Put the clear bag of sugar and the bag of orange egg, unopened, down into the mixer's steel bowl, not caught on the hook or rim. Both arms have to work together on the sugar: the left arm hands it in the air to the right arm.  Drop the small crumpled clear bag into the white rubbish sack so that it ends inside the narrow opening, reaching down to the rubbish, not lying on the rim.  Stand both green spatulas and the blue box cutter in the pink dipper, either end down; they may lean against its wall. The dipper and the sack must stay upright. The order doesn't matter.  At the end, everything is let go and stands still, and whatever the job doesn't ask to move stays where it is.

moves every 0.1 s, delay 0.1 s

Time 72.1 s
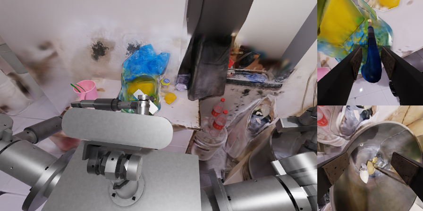C546 R669652352542587526591463480080e629660281 L481661410495578562564550442033e399627376

L447469510498515535490e489449523
L446466510496512534490e488450518
L448465507495510531490e489453514
L453465506495508527490e489458510
L461470504496505522490e491465507
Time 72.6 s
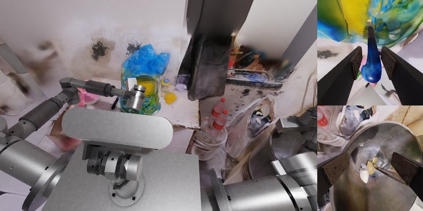C546 R669652352542587526591463480080e629660281 L453645414463569562507569428033e394602387

L471477502497503516490e494474504
L483486501498501510490e496485502
L494494501499500504490e499494501
L499498501
hold
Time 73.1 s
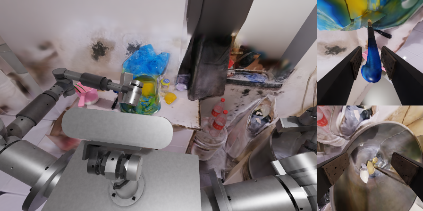C546 R669652352542587526591463480080e629660281 L442637415452563561490565425033e390592389

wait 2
L493496506499498501490e495499500
L473485519497492502490e484498500
L447473533494485504490e471496500
L425465538491480505490e461494498
L411463533488478503490e456493496
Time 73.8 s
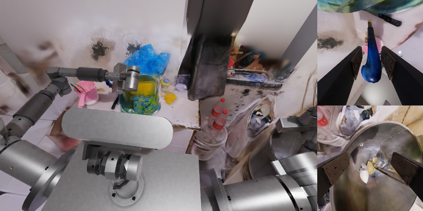C546 R669652352542587526591463480080e629660281 L427628425440564548498559419033e383590388

L405465523485478501490e455493494
L411470511484480499490e460494492
L429478502487484497490e469495493
L457487499492490498490e481496495
L484495499497496499490e493498498
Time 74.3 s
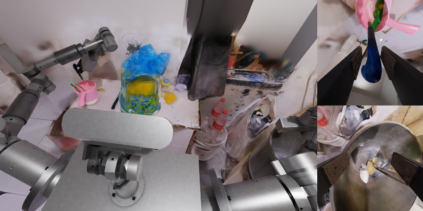C546 R669652352542587526591463480080e629660281 L383612434430571508528537411033e363587386

L498499500
hold
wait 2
L499503503499500499490e499502500
L496509511497501495490e500505500
L493518521493501490490e500510500
